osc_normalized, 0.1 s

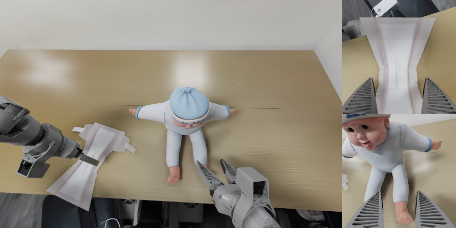R 297 -222 120, 69 25 -68, 14 -97 -21, 78. L 319 261 52, 0 0 -100, 30 95 0, 113. Camera 189 -113 653, 49 5 -87, 4 -100 -4

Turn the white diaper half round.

[0.000, 0.000, 0.000, 0.000, 0.000, 0.000, -0.33, -0.017, -0.006, -0.050, 0.002, 0.018, 0.000, -0.76]
